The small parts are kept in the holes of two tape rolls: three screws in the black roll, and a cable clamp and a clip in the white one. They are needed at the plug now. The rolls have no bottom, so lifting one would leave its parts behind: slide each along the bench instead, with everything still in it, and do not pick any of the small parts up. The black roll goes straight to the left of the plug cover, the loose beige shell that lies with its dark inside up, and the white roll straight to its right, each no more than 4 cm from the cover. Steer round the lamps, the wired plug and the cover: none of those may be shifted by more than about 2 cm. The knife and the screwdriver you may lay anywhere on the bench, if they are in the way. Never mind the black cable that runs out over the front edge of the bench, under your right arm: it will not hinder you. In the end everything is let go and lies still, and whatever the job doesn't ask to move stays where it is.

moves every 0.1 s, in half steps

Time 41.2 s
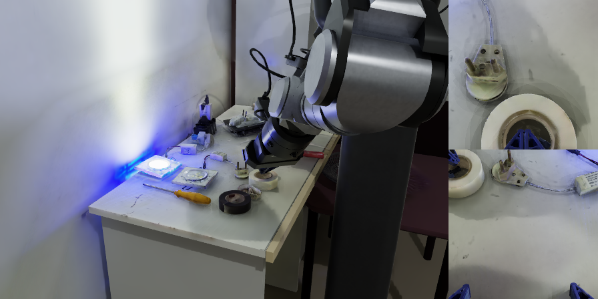C523 R536589508443567452435500576068e622505573 L518603468483570570597500524006e534524360

L506462452500500500523
L508466441500498500517
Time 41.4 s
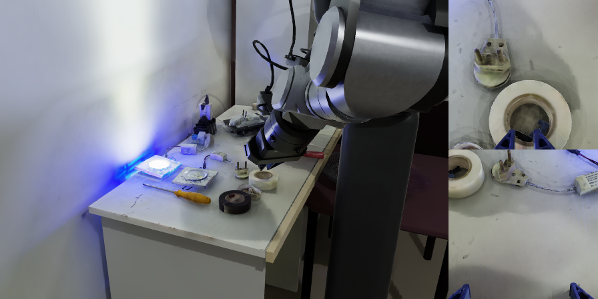C523 R536589508443567452435500576068e622505573 L519599463483569570597500524019e535518356

L506480452500498500511
L507480454500498500526
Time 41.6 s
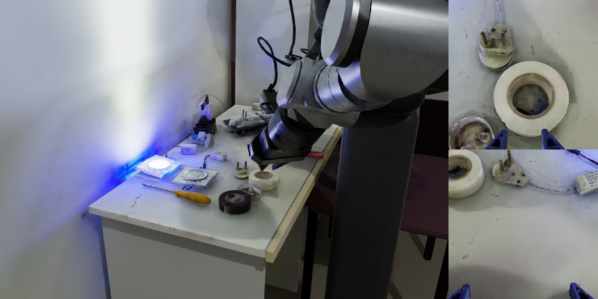C523 R536589508443567452435500576068e622505573 L520597458482569570597500525030e537512353

L507478449500498500525
L508480451500498500514
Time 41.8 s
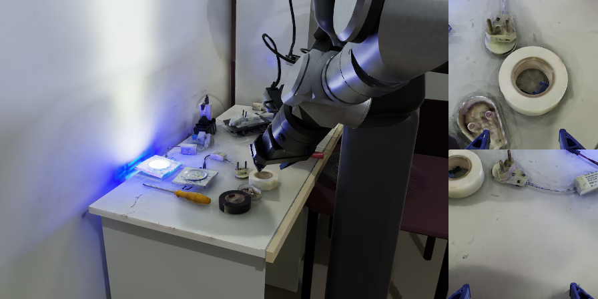C523 R536589508443567452435500576068e622505573 L521594453482569570597500525048e539506351

L503486466
L502490472499498498516
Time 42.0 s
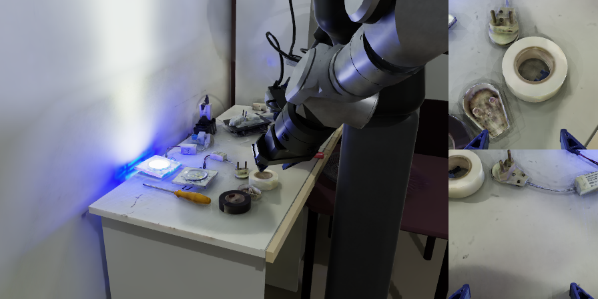C523 R536589508443567452435500576068e622505573 L521593449482569570597500526052e540502349

L503490476500498500516
L504490478498498501509
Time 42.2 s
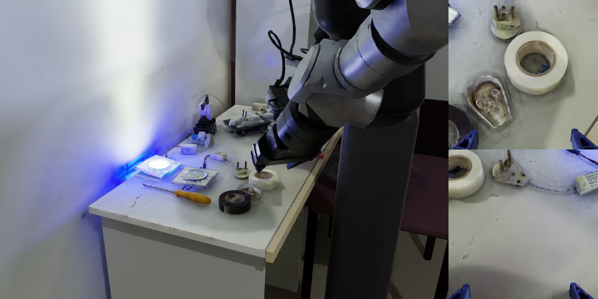C523 R536589508443567452435500576068e622505573 L521592447481569570596500526064e541499349

L504492481
L500494486
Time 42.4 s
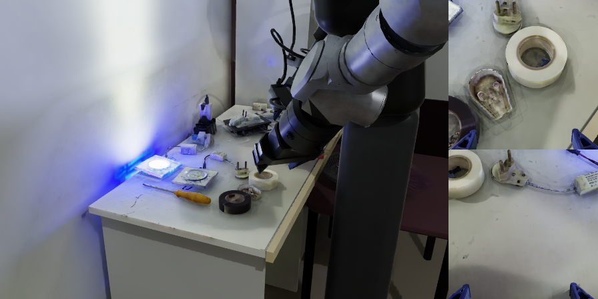C523 R536589508443567452435500576068e622505573 L522591446481570569596500527064e543497348

L501496487
L500496493
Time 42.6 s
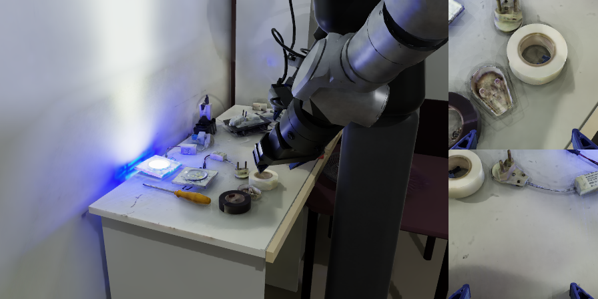C523 R536589508443567452435500576068e622505573 L522591444481570569596500527064e543496348

L500496493500500500506
L500496490500500500506
